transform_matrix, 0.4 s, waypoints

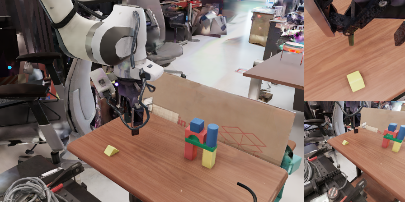R 528 120 97, -3 1 -100, -44 -90 1, 68. Camera 52 -398 546, 66 60 -46, 67 -74 0
matrix: 0.899 -0.437 -0.030 0.528 -0.437 -0.899 0.005 0.120 -0.029 0.008 -1.000 0.097; gripper: 0.068

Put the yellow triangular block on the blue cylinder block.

matrix: 0.998 -0.066 -0.003 0.485 -0.066 -0.998 -0.002 0.169 -0.003 0.002 -1.000 0.067; gripper: 0.069
